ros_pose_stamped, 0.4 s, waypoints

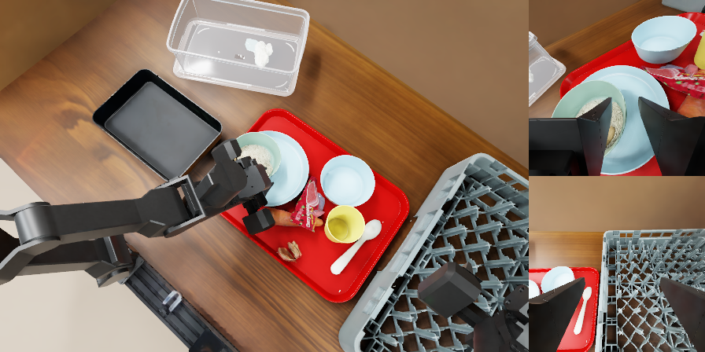R 352 -240 294, 76 3 -64, 3 -100 -1, 86. L 325 135 83, 78 -18 -60, -38 -90 -23, 30. Camera 154 0 762, 24 19 -95, 65 -76 1
right_pose: {position: {x: 0.3515, y: -0.2405, z: 0.2943}, orientation: {x: -0.907, y: -0.009, z: -0.421, w: 0.011}}
right_gripper: {position: 0.0860}
left_pose: {position: {x: 0.3249, y: 0.1348, z: 0.0826}, orientation: {x: -0.866, y: 0.227, z: -0.445, w: 0.014}}
left_gripper: {position: 0.0297}

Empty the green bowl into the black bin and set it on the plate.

right_pose: {position: {x: 0.3515, y: -0.2405, z: 0.2941}, orientation: {x: -0.907, y: -0.009, z: -0.421, w: 0.011}}
left_pose: {position: {x: 0.3359, y: 0.1375, z: 0.0536}, orientation: {x: -0.865, y: 0.231, z: -0.446, w: 0.014}}
left_gripper: {position: 0.0302}
